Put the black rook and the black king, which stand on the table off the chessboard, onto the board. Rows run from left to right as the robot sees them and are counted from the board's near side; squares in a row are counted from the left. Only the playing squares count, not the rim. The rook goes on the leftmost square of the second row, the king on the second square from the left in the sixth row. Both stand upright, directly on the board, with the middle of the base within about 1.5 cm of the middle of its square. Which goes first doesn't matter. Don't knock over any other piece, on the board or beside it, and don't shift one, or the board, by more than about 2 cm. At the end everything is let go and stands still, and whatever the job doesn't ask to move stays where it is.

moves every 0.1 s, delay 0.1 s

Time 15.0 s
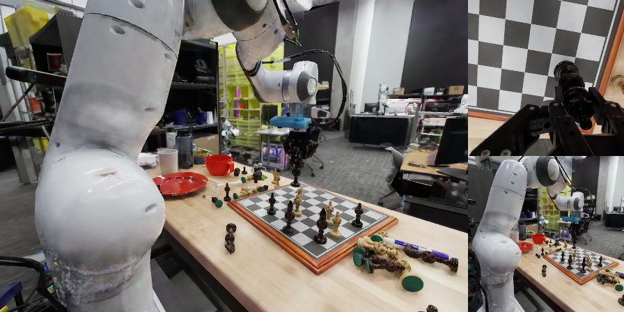C514 R557558441498600499434500575028e487460349

R501494499
R501493499
R501493499
R501493499
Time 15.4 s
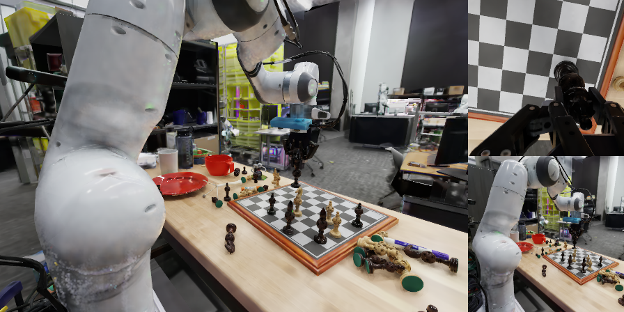C514 R557558441498600499434500575028e487460349

R500493499
R499494498
R498494497
R498495496
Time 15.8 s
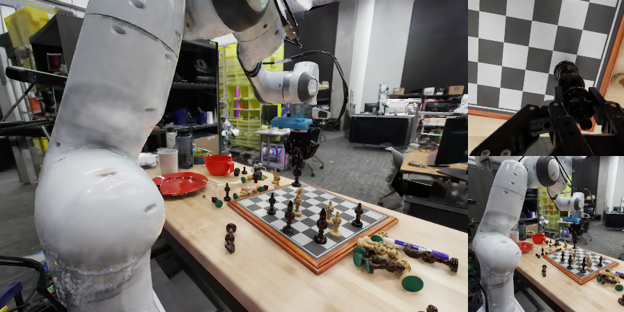C514 R558558441499600500434500575028e487460349

R498496496
R497498497
R498500498
R498501499
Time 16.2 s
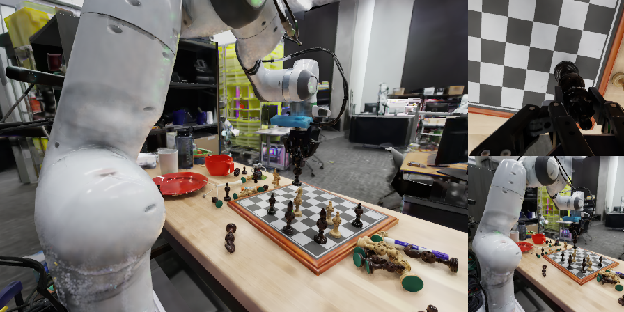C514 R558556441499600500434500575028e487459349

hold
hold
hold
hold
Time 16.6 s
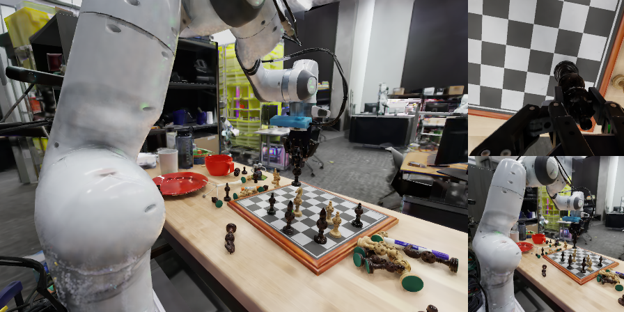C514 R557557440499600500434500575028e486459348

hold
R501507501
R501513501
R501517501
R501515501
R502515501
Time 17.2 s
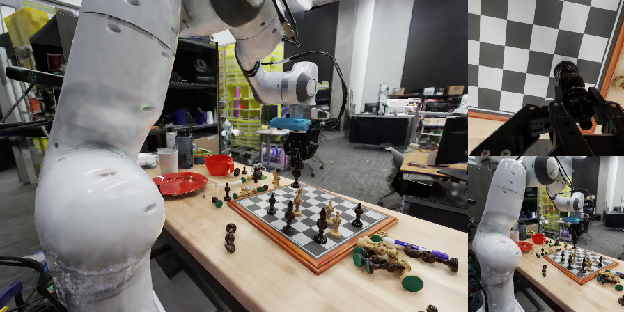C514 R557559440499600500434500575028e486459348

R503514502
R504514503
R504512504
R504513504
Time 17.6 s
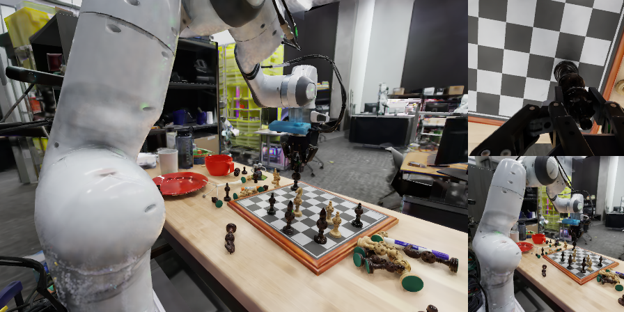C514 R557561439500600500434500575028e486459348

R504515504
R504516504
R505514505
R505511505
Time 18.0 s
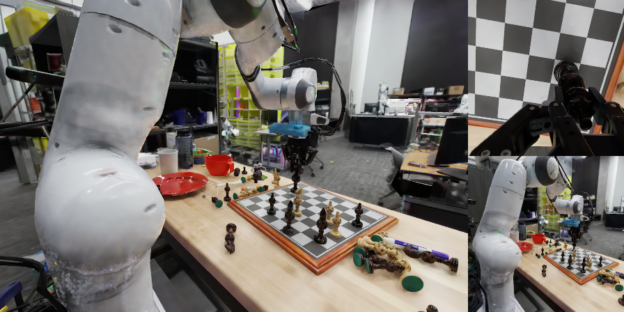C514 R556563439499600500434499575028e487459349

R505508505
R505507505
R505507505
R505507505
R504506505
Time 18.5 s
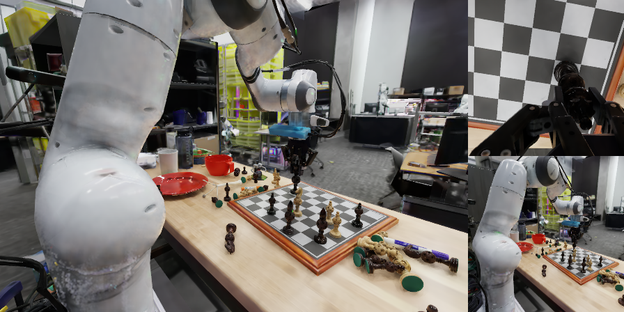C514 R557564439499600500434499575028e487460349

R504504504
R504501504
R503501503
R502501501
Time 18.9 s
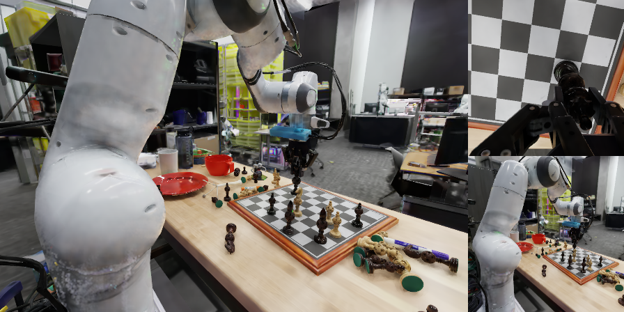C514 R557566440499600501434499575028e488461350

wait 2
R499501498
R499501498
R499500498
R499500498
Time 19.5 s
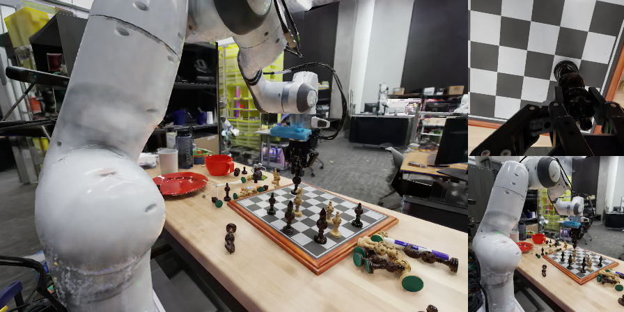C514 R558566441499600501434499575028e488461350

R499500498
R499501498
R499501498
R499500498499500500528
R499500498500500500528
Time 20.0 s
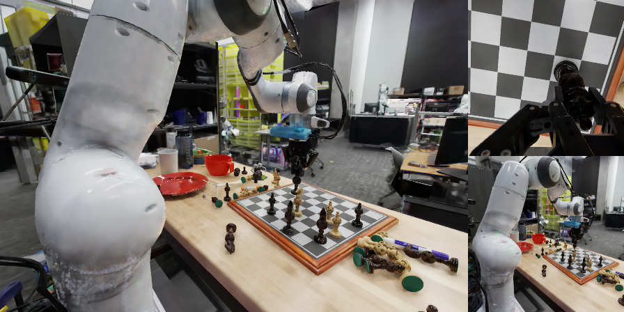C514 R558566441499600500434500575028e488461350

R500500499500500500528
R500499500500500499522
R501498500501500499509
R500496501
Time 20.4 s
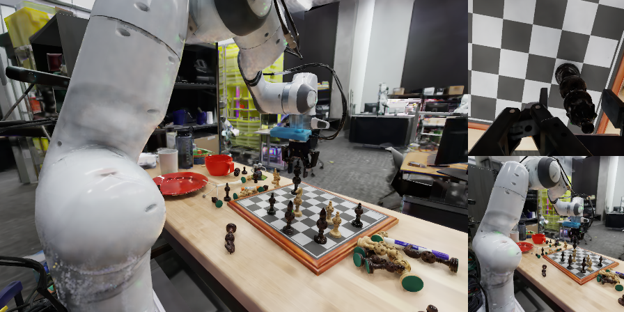C514 R558566440499600499433500575056e489461351

R500496501
R500496501
R500496501
R500497501
R499497500
R498497499
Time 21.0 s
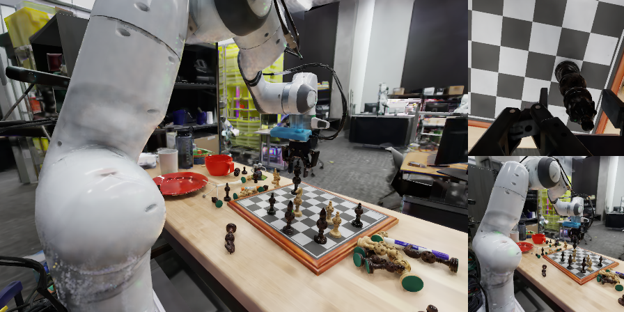C514 R558566441500600500433500575055e489461351

R498498499
R498498498
R498500498
R498501498
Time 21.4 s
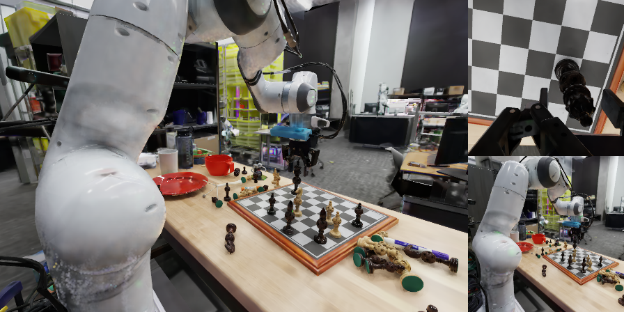C514 R558565441500600500433500575055e488461350

R498501498
R498501499
hold
hold
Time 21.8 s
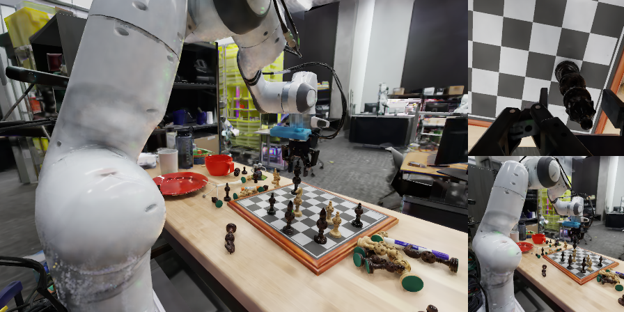C514 R558566441500600500433500575055e488461350

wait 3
R500490500
R500479500
R500468500
R499460500
R498457500
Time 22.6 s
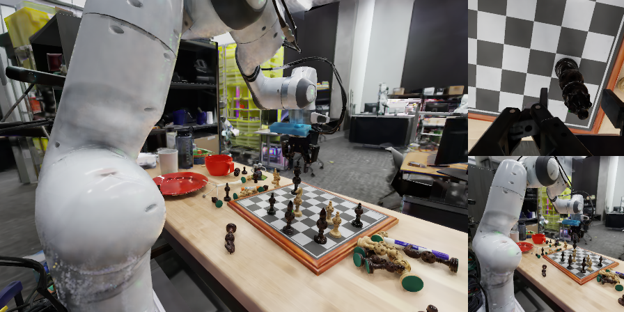C514 R558561440501600500434501575055e486459349

R497457501
R489462502499500502528
R482467503499500503528
R472479504500500503528
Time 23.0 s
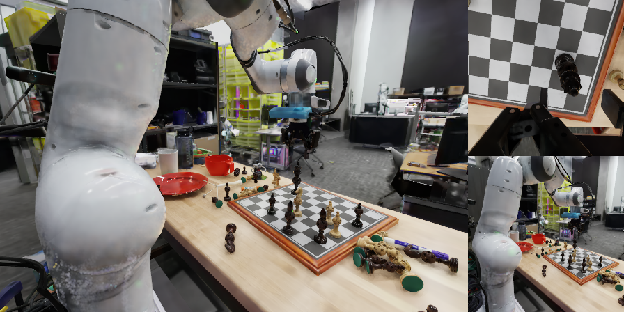C514 R557548439502600500434501575062e483457346

R465487503500500503516
R457496501
R451502498
R448504496
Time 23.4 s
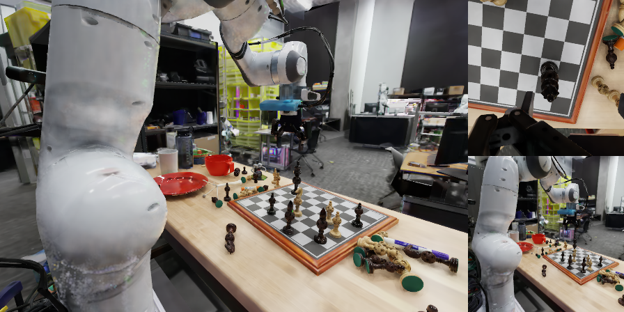C514 R547544441501600500433501575084e478454344

R460502497
R461502497
R460502497
R455503498
